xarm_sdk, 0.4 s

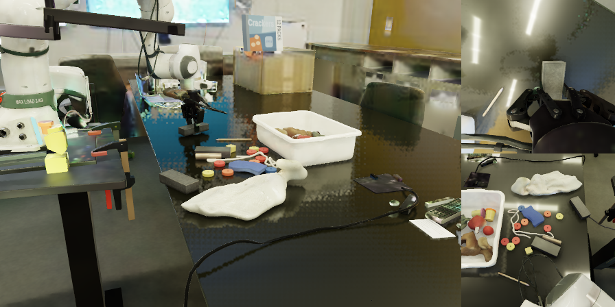R 531 400 27, 2 2 -100, -36 93 1, 50. Camera 195 -1127 463, 30 90 -33, 95 -31 0
arm.set_servo_cartesian([530.6, 400.3, 26.8, 179.4, 1.4, -158.8])
arm.set_gripper_position(482)

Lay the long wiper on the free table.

arm.set_servo_cartesian([526.3, 399.9, 22.5, 180.2, 0.1, -157.9])
arm.set_gripper_position(102)
